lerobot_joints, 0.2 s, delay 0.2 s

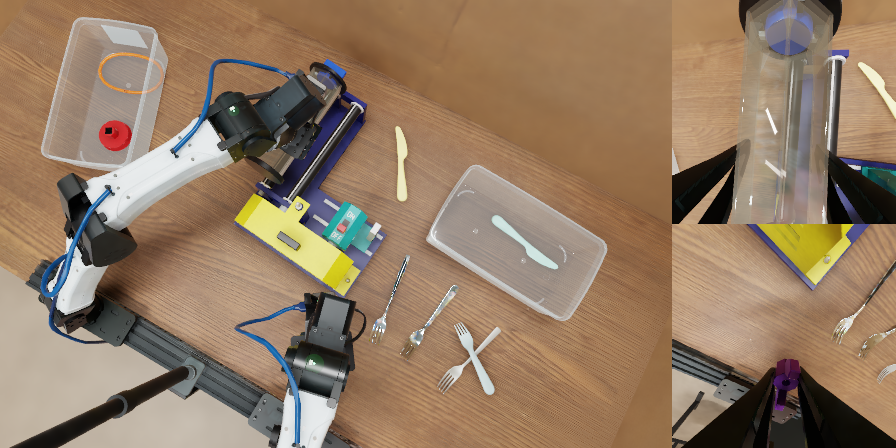R joints 15 69 51 -71 0 -21, 179 -206 119, -1 0 -100, 58 -82 0, 23. L joints -27 132 132 -64 -16 -18, 512 44 156, 45 6 -89, -7 -99 -10, 65. Camera 271 -180 959, 14 8 -99, 49 -87 0
{"right_j1.pos": 14.9, "right_j2.pos": 68.5, "right_j3.pos": 50.5, "right_j4.pos": -70.8, "right_j5.pos": -0.2, "right_j6.pos": -21.5, "right_grip.pos": 25, "left_j1.pos": -26.6, "left_j2.pos": 131.9, "left_j3.pos": 132.1, "left_j4.pos": -63.6, "left_j5.pos": -15.7, "left_j6.pos": -18.4, "left_grip.pos": 69}

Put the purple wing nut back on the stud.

{"right_j1.pos": 19.6, "right_j2.pos": 74.3, "right_j3.pos": 64.9, "right_j4.pos": -75.2, "right_j5.pos": -0.8, "right_j6.pos": -20.9, "right_grip.pos": 0, "left_j1.pos": -22.5, "left_j2.pos": 117.7, "left_j3.pos": 112.4, "left_j4.pos": -49.6, "left_j5.pos": -9.3, "left_j6.pos": -10.7, "left_grip.pos": 26}
